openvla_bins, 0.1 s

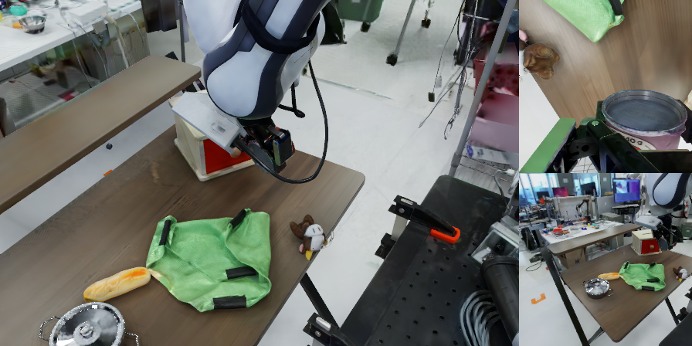R 13 -25 826, 23 65 73, -66 -45 61, 64. Camera 610, 0 -77 -64

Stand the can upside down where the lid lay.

136 129 133 136 134 123 67
